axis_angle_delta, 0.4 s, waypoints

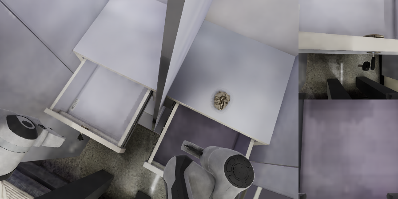R 535 -257 68, 9 0 -100, 0 -100 0, 77. L 331 334 18, 7 -30 -95, 0 -95 30, 77. Camera 460 -56 758, 25 13 -96, 46 -89 0

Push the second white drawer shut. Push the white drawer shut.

right position: -15.6 -0.3 -3.1; rotation: -0.07 1.00 0.03 1.9; gripper: 7.7
left position: 0.9 0.1 -1.1; rotation: 0.64 -0.05 -0.76 0.6; gripper: 7.8
